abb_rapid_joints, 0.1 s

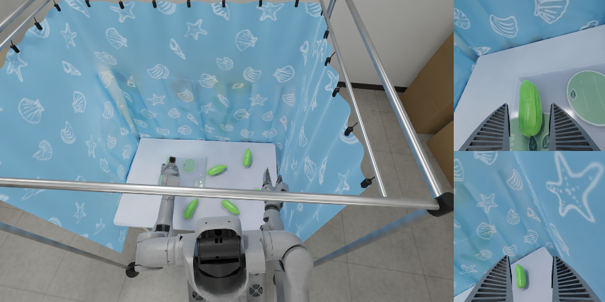R joints -107 0 -2 -165 33 -27 -33, 400 -277 342, 90 -21 -37, -37 -83 -41, 71. L joints 42 10 6 -98 10 66 -2, 633 333 86, 65 22 -73, -5 -94 -34, 68. Camera -143 -28 1417, 55 -1 -84, -6 -100 -2
T_ROB_R: MoveAbsJ [-107.4,-0.4,-2.5,-165.0,33.2,-26.8,-33.2], vmax, fine, tool0;
T_ROB_R: g_MoveTo 70.7;
T_ROB_L: MoveAbsJ [42.1,10.2,6.1,-98.4,10.5,66.3,-1.8], vmax, fine, tool0;
T_ROB_L: g_MoveTo 67.7;

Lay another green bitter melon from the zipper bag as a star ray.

T_ROB_R: MoveAbsJ [-107.8,-1.4,-2.4,-165.4,33.8,-25.9,-33.9], vmax, fine, tool0;
T_ROB_R: g_MoveTo 71.6;
T_ROB_L: MoveAbsJ [42.2,10.1,6.0,-98.4,10.6,66.3,-1.9], vmax, fine, tool0;
T_ROB_L: g_MoveTo 67.6;
